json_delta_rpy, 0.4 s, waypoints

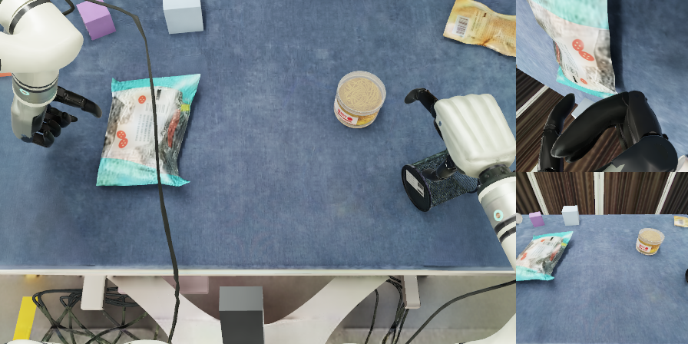R 341 -233 183, 21 58 -79, 87 26 42, 96, tips -35 74 132, -45 158 134, -44 80 83, -55 83 62, -71 78 51. L 434 286 81, 48 -58 -66, 18 80 -57, 62, tips 28 86 124, 50 137 139, 49 78 90, 57 81 65, 73 78 54. Camera -3 -2 850, 40 0 -92, 0 -100 0

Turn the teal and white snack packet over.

{"left": {"position": {"x": -7.2, "y": -17.5, "z": -4.6}, "rotation": {"roll": -3.9, "pitch": 4.6, "yaw": 7.3}, "grip": 0.64}}
